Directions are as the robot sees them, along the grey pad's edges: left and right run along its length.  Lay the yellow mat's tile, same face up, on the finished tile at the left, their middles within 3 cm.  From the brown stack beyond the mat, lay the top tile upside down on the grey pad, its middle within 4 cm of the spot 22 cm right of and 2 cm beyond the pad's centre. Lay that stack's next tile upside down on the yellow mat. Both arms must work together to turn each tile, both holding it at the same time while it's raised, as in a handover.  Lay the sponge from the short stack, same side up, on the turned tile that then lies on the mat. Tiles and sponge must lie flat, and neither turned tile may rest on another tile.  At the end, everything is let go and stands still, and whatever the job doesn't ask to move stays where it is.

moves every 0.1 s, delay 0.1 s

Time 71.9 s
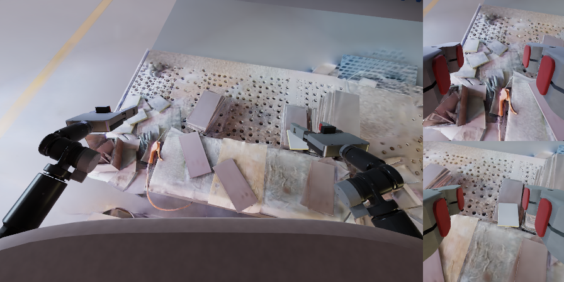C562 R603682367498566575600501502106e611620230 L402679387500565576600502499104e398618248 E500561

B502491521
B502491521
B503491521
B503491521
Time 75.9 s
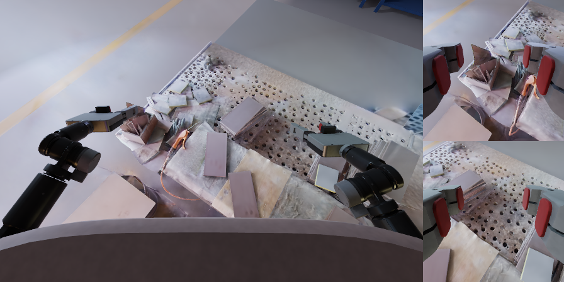C562 R596684364498566575600501501106e603622226 L395681384500565576600502499104e390619246 E500561

hold
hold
hold
hold
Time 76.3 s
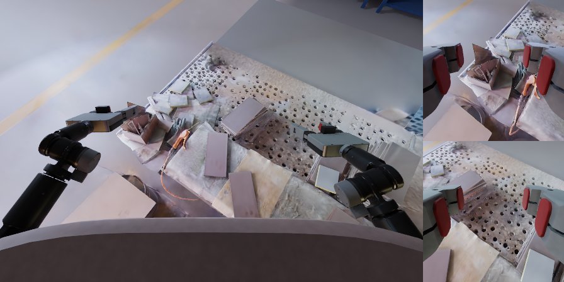C562 R596684363499566575600501501105e603622226 L395681384500565576600502498104e390619246 E500561

hold
hold
hold
hold
hold
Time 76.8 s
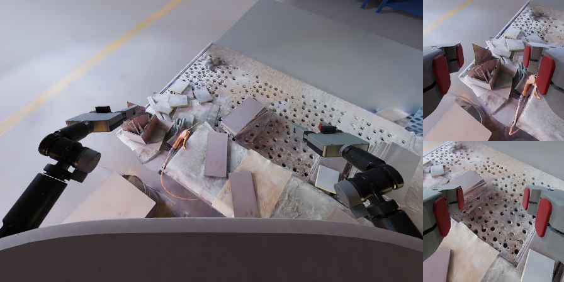C562 R596684363499566575600501501106e603622226 L395681384500565576600502498104e390619246 E500561

hold
hold
hold
hold
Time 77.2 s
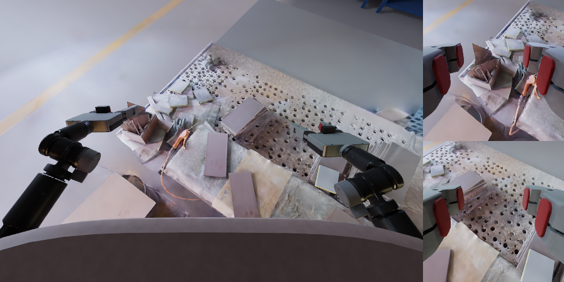C562 R596684363499566575600501501105e603622226 L395681384500565576600502498104e390619245 E500561

hold
R484499497495500504460 L508499484501504504464
R469499493490501508460 L515497468502508508464
R457497493487501511489 L519497458503510510510
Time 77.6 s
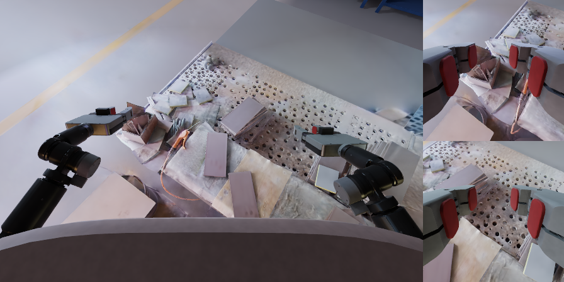C562 R592685361497571570600504501062e603621230 L397680380500564577600505495065e391620240 E500561

R450495493485501512492e507494547 L522499452503511511500
R443493493483500514508e505490554 L525500445503512513500
R441493493483500514500 L526499442503513514500
R440494492482501515500 L529498437503514514500
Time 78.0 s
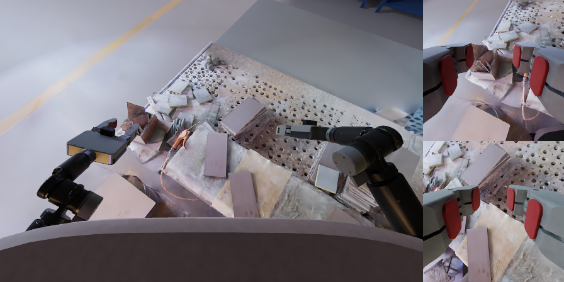C562 R566683356480585548596526495045e600618251 L407679356502560580593528476069e393620214 E500561

R439494492482501515505 L530498434503514515500
R444494492483501514500 L531499431503515516500
R447495492484501513500 L530500429503516517500
R455496494486501511500 L530500428503515517500
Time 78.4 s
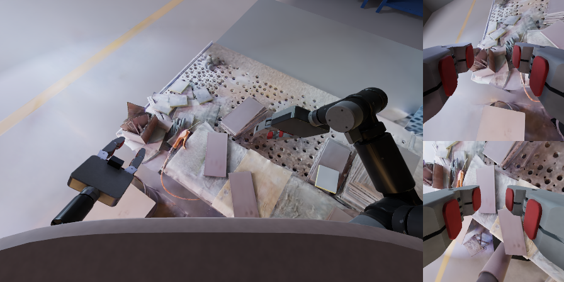C562 R544682352464589528590541485047e593611267 L419676332506556582578549461070e395611190 E500561

R463497495488500509507 L532501425502516516500
R474497496492501507500 L532502423502517518500e446467472
R484498498495501504500 L539498419504520521500e438472482
R493499499498500502506 L538495428505519517500
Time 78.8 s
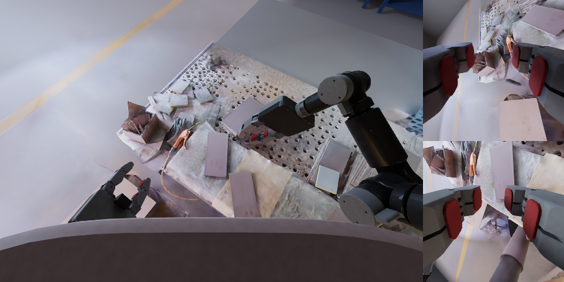C562 R530681349453587514584549477048e589603276 L431675303510554584552569449069e392594172 E500561

R498499500 L534496433504517516500
L530497437503515515500
L529496439503514514500
R500500500500500500508 L525496445503513513500
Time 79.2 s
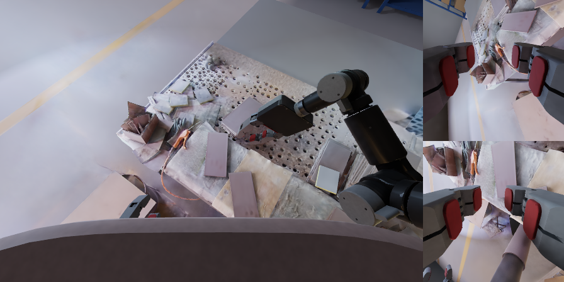C562 R529681349452587513583550476049e589602277 L446673275518552583521581445070e383586168 E500561

L524498449503512512500e498500500
L521498455503510511500e498506503
R500501500500500500506 L520497459502510510500
R500501500500500500505 L516498467501508508500
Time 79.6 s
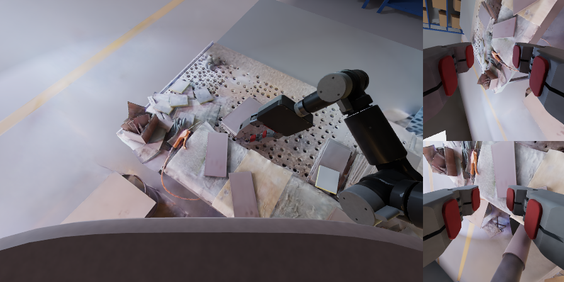C562 R529681349452587513583550476053e589602277 L456671253523552582496585447072e383584167 E500561

L512498474502506506500e502507503
L508500481501504504500e498512506
R500500500500500500508 L507500489500503502500
L503499495
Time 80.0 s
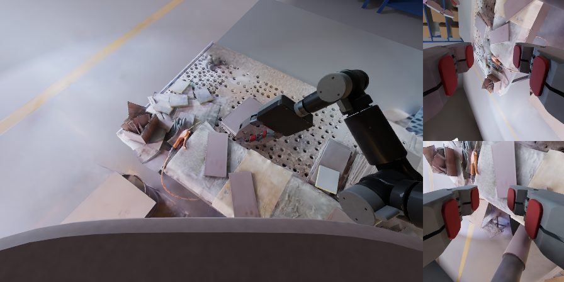C562 R529681349452587513583550476053e589602277 L461670243525553581485585449070e384585167 E500561

L501500500
R500500500500500500506
hold
hold
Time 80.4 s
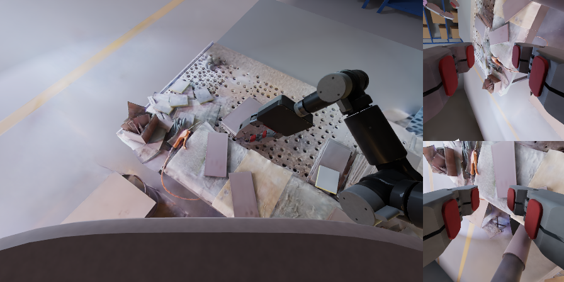C562 R529681349452587513583550476051e589602277 L461671243526553581484585449069e384585167 E500561

hold
R501500500500500500508
hold
hold
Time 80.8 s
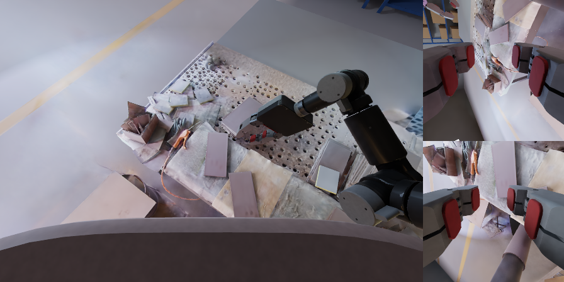C562 R529681349452587513583550477045e589602277 L461671243526553581483585449070e384585167 E500561

hold
R500500500500500500505
hold
hold
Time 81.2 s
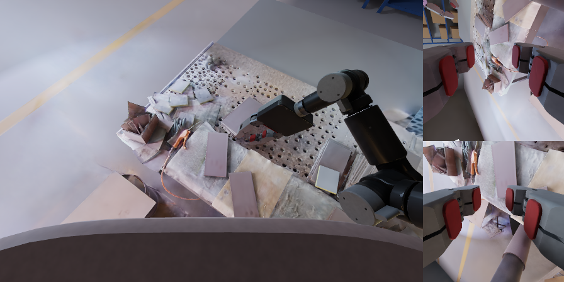C562 R529681349452587513583550477047e589602277 L461671243526553581483585449070e384585167 E500561

R500500500500500500508
hold
hold
hold
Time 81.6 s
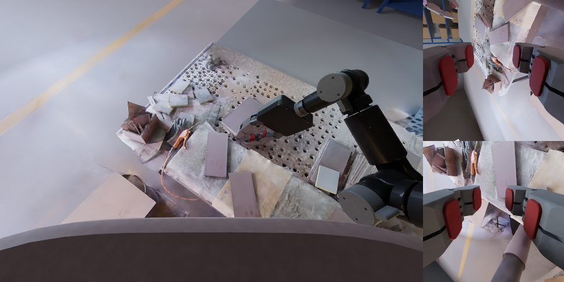C562 R529681349452587513583550477047e589602277 L461671243526553581483585449072e384585167 E500561

R500500500500500500506
hold
hold
R501501500500500500506
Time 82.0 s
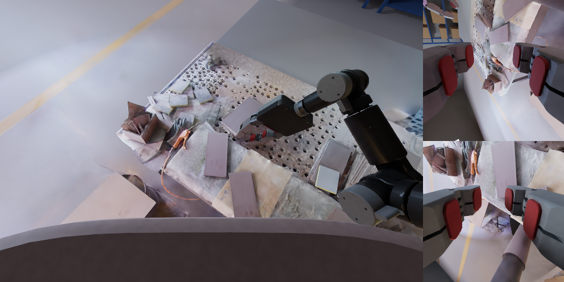C562 R529681349452587513583550477053e589602277 L461671243526553581483585449071e384585167 E500561

hold
hold
hold
R500500499500500500507
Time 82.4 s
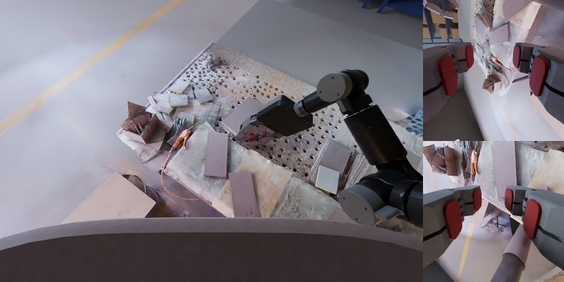C562 R529681349452587513583550477049e589602277 L461671243526553581483585449071e384585167 E500561

hold
hold
R500500500500500500506
R500500500500500500505
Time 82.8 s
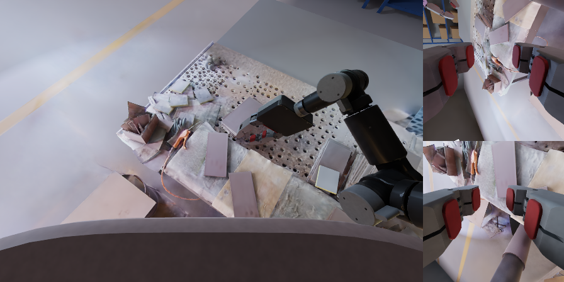C562 R529681349452587513583550477052e589602277 L461671243526553581483585449069e384585167 E500561

hold
hold
R500500500500500500508
hold
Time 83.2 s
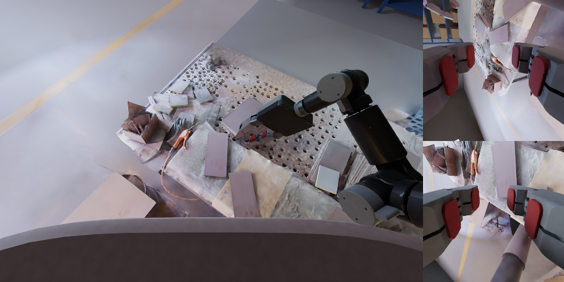C562 R529681349452587513583550477051e589602277 L461671243526553581483585449072e384585167 E500561

hold
R500500500500501500506
hold
R500508500e500506501 L500507500e501508500
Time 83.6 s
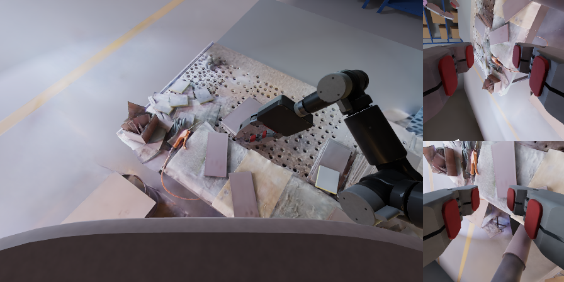C562 R529681349452587513583550476047e589603277 L461671243526553581483585449072e384586167 E500561

R501514500e500513501 L500514500e501515500
R501518500500500500508e500516500 L500518500e501518501
R500516500e500518501 L500516500e500517499
R500518500e500519501 L500518500e500519499
